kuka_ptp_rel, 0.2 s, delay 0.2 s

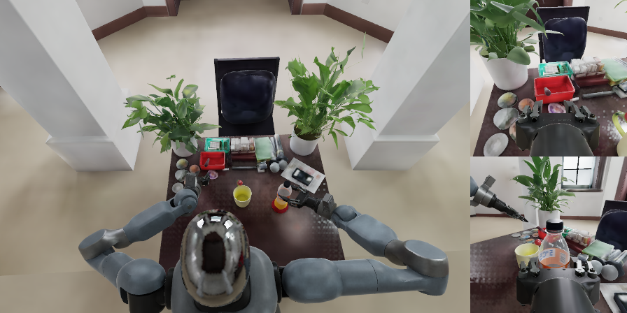R joints 35 1 -109 101 67 27 -26, 432 -276 177, 60 72 -34, 77 -64 0, 62. L joints 19 -43 35 -113 -84 24 -53, 570 110 151, 78 -16 -60, -20 -98 -1, 47. Camera -92 -40 1299, 55 -1 -84, -5 -100 -2

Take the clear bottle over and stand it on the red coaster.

R: PTP_REL {A1 -0.32, A2 0.50, A3 -0.25, A4 -0.33, A5 0.14, A6 0.53, A7 0.30}
R: GRIP(39.8)
L: PTP_REL {A1 0.44, A2 -1.78, A3 0.22, A4 1.76, A5 1.05, A6 -1.63, A7 -1.18}
L: GRIP(45.7)
